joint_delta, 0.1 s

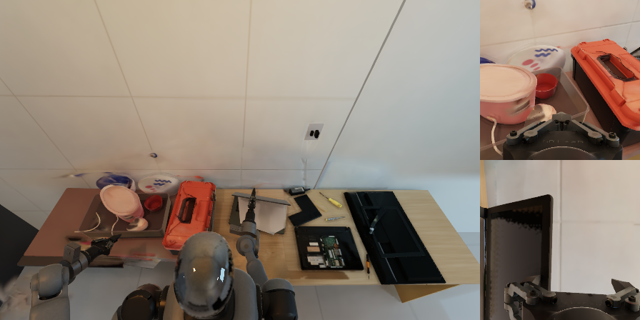R joints -67 83 10 120 -98 -30 -24, 550 -177 238, 98 -18 -1, 1 -1 100, 103. L joints 124 -52 -110 -122 -47 39 55, 301 454 268, 76 -30 -58, -37 -93 -1, 0. Camera -126 -61 1269, 67 -3 -74, -2 -100 3

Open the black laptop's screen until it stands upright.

R574505520472507519461500
